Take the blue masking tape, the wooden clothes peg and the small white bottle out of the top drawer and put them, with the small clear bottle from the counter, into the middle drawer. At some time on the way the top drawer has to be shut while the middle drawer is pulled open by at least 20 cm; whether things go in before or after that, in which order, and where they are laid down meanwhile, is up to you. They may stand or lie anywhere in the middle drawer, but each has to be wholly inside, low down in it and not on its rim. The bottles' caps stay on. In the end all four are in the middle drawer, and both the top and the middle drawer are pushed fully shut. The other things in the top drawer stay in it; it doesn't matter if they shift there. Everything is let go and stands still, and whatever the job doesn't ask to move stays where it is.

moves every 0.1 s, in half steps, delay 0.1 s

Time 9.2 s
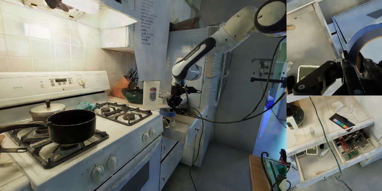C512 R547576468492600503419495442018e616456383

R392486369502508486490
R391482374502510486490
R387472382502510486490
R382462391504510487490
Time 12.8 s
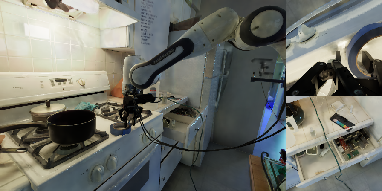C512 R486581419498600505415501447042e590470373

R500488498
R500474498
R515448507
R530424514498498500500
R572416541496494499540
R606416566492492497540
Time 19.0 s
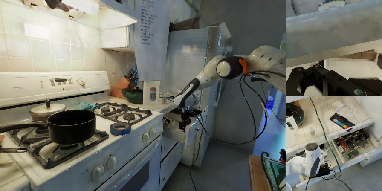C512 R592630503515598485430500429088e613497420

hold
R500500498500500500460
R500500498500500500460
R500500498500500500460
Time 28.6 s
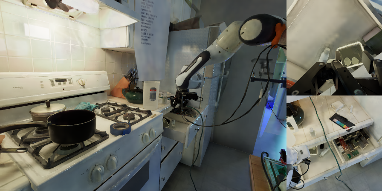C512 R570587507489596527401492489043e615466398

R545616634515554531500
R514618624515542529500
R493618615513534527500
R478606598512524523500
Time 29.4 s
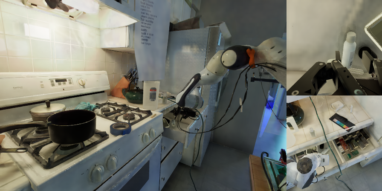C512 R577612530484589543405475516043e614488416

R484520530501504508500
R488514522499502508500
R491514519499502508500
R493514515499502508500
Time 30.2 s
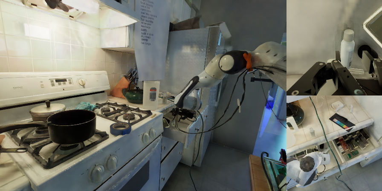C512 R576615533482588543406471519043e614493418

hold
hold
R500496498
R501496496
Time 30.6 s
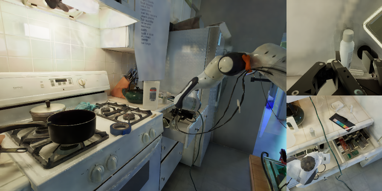C512 R575615534481588544406471517043e614494419

R503498494
R503498494
R503498494
R503498494
R503498494
R503498494
R503498494
R503498494
R501498494
R501498494
R501496496
R501496496
hold
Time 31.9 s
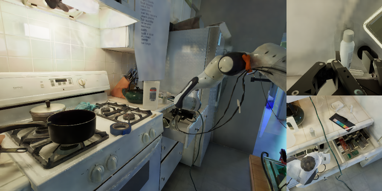C512 R575615534481588543406471517043e614494418

hold
hold
hold
hold
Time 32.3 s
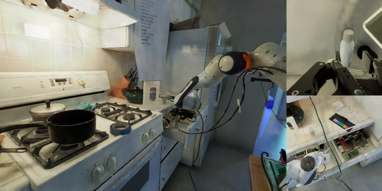C512 R575615533481588543406471518043e614494418

hold
R497508506
R495516507
R491532515500496500500
R488546522
R484554530
R483558538
R483552540
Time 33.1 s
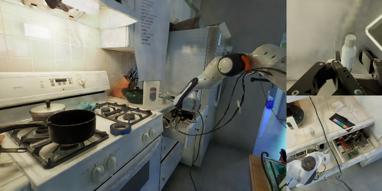C512 R575618533481589541405472517043e614496419

R485546540
R487536536
R490530533
R493522529
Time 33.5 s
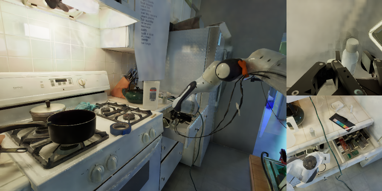C512 R573624535481589542405472516043e613502421

R493518525
R494514521
R494514519
R496514520
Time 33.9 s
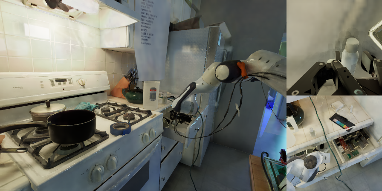C512 R573624536481589542405472516043e613504421

R497514518
R498510514
R497506508
R497500504500498500460
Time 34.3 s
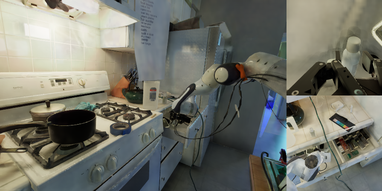C512 R573626538481588543405472516043e613506422

R496496499500500502460
R498496498500500502460
R501496496498500500468
R501496496500500500468
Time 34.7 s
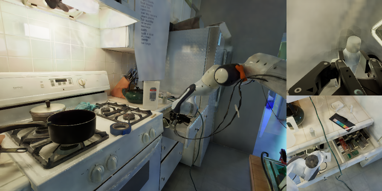C512 R572626539480588543405471515032e613507423

R501496496500500500469
R501496496
R501496496
R501496496
R501496496
R503496496
R503496496
R503496496
R503498496
R503498496
hold
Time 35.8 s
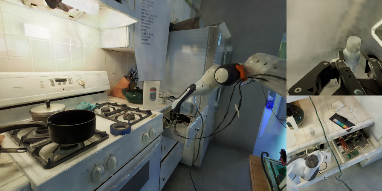C512 R572626539480588542405471515032e613506423

hold
hold
hold
hold
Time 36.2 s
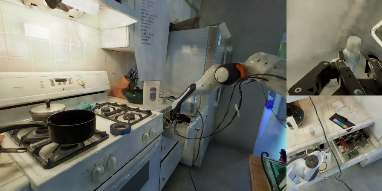C512 R573626538480588542405471515032e613506422

hold
R503488496
R506478491
R514450476496498499490
R523428463492494499490
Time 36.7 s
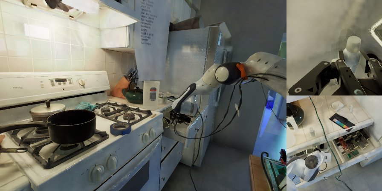C512 R573624538480588543406471515032e614502422

R536394446484488497490
R550370428477482494490
R560350413469474492490
R566336404465470492490
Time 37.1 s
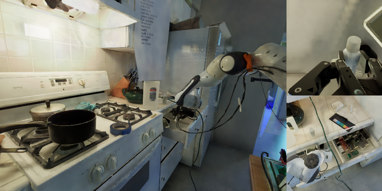C512 R578609533479591536405473513032e619488417

R563340402467466492490
R558350407469466494490
R537370417476462496490
R519386428480460498490
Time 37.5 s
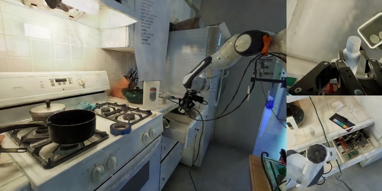C512 R586585521478596519403477502032e626471408

R481410446491452503490
R452428461499446506490
R415452466508438510490
R388468468512434514490
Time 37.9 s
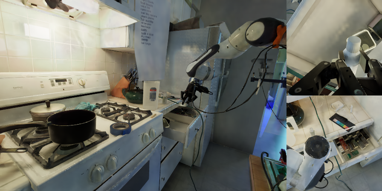C512 R581572514473596511405476479032e630463402

R379478472511434516490
R382482481511438518490
R395488520511442518490
R404494558511446518490
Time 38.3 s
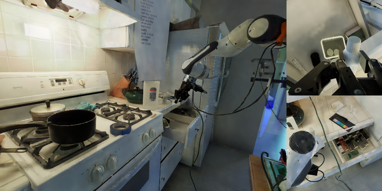C512 R564569508465593507418473449032e629464403

R415506598511452518490
R423518624511458518490
R434534628509466518490
R441544621507470516490
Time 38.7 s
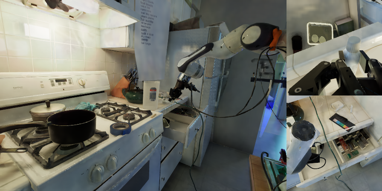C512 R554569518459591505432473432032e627473410

R456552598506478513490
R466556575504484511490
R477548551503490507490
R484536534501492504490
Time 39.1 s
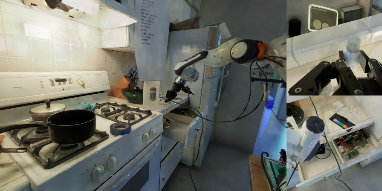C512 R550576527455589504439472426032e625484418

R487520524501494504490
R490510521501494504490
R491506517500494502490
R493506515
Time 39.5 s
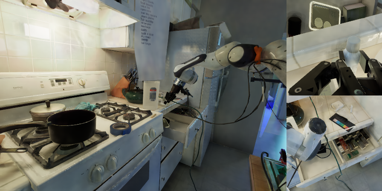C512 R549578528454589504439471426032e625488420

R494508513
R496510513
R495508515
R495502515
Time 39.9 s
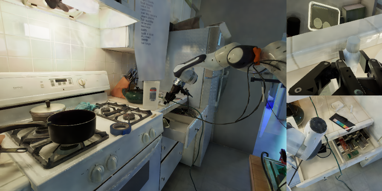C512 R549580529454589502441470425032e624490421

R496494513504500503514
R497490508502500500512
R497490504502500500512
R498492500502500500506
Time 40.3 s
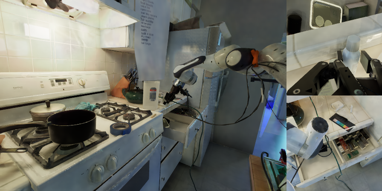C512 R549579531453588502441471425044e624492422

hold
R503502494
R505502497
R505502497
R505502497
R503502494
R503500496
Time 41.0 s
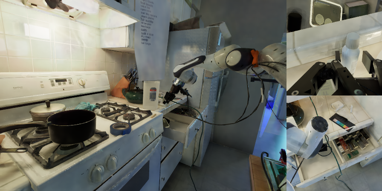C512 R549579531453588502441471424044e624492422

R501498496
R500494498
R500494500
R500494500
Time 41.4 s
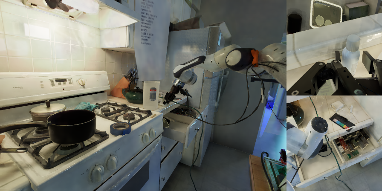C512 R549579530453588503441471424044e624492422

R500496500
hold
hold
hold
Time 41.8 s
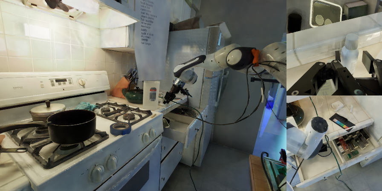C512 R549578530453588503441471424044e624491421

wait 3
R506490501
R512478500
R537458488500500498500
R560444474501498496500
R598450441504496491460
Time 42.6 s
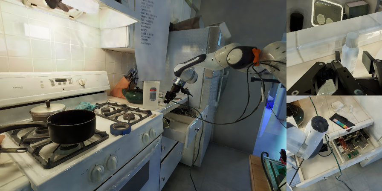C512 R551576531453588504441472424044e625488420

R630460412505496485460
R649488383508494481460
R658512360508494477470
R654538345511494475479
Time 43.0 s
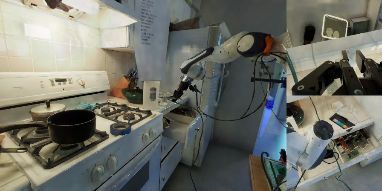C512 R570572522460592507441480422011e631472411

R647556338511492474490
R639568338513492474500
R632572345515490474500
R617584359517490473500
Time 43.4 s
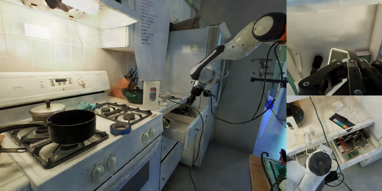C512 R592583501472595512440493420000e636459399

R604594373517488473500
R566612404515488474500
R535626431514488476500
R496628469511490482500
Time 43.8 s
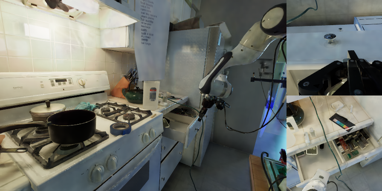C512 R608599484484597518443506418000e636457395

R470630495511492486500
R456612518508494491500
R452594530505498495500
R450564542
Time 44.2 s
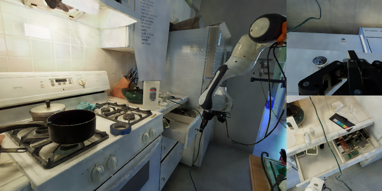C512 R607615479491597522446514417000e630463402

R448542550
R448526550
R447518547
R445516543501498504500
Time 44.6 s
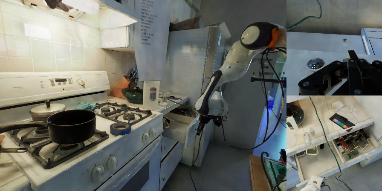C512 R604619483491597523446515417000e627468406

R444514539501498506500
R433514545503498509500
R422514551504498511500
R392514568507498518500
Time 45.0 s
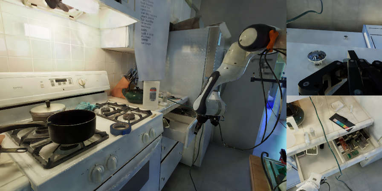C512 R600619486490596524447515417000e626470407

R367514584510498522500
R337514603513496527500
R318512615515496531500
R310512620516496533500
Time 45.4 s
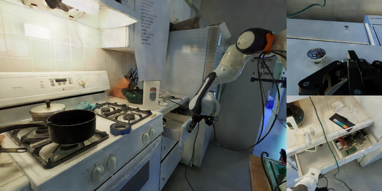C512 R588620494483594528447516416000e625475411

R309512622516496533500
R324510610515498531500
R339510601513498529500
R365510585510500524500
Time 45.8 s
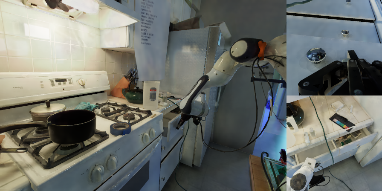C512 R568620506472589535448516416000e623484417

R387510573508500522500
R408508561505502517500
R421508553502502513500
R431508546500502510500
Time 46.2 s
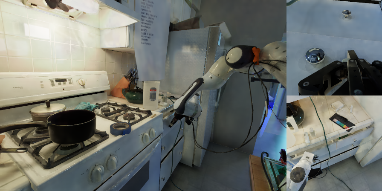C512 R558620513467586537447516416000e621491420

R436508541501502508500
R441506536499502508500
R445506535499502506500
R448506531497500506500
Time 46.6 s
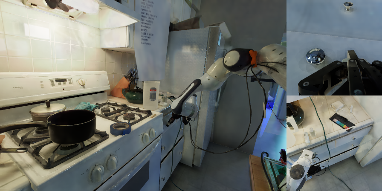C512 R554620516465585539447516417000e619494421

R450506532
R452506528
R454506528
R459506525
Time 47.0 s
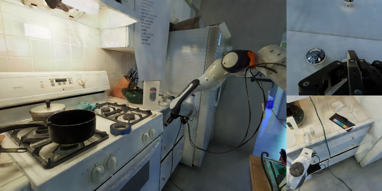C512 R552620517465585538447516416000e618495421

R464506522
R466506520
R468506519
R470506517
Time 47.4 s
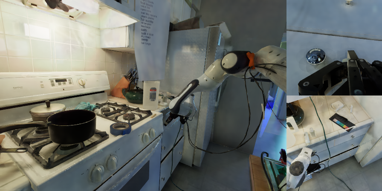C512 R551620518465585538447516416000e617496421

R470506517
R470506517
R473502515
R475500516
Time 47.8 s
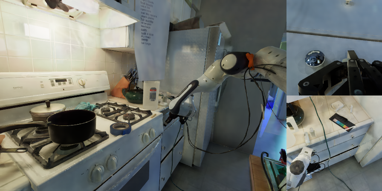C512 R550622518465586537447514416000e617497421

R500500500500500500500
R500500500
hold
hold
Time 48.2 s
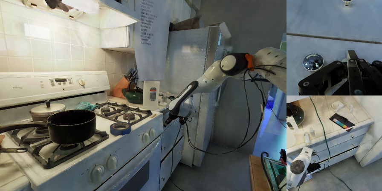C512 R550623518465586536447514416000e617498421

R502494502
R503494505
R503492505
R503492505
R503494505
R513494496
R524494490
R549502476492500497500
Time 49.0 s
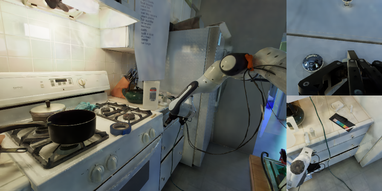C512 R550623518465586537447514417000e617498422

R572510462485498493500
R584524460472496487540
R586534463458496482540
R574556475456494484540
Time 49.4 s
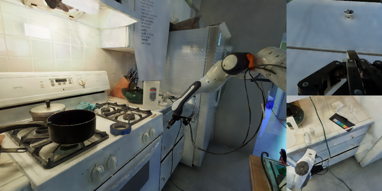C512 R561628516469591528447509416012e620498423

R557576488460496487540
R522614500480500498533
R495654507496502509523
R466668508509502516514
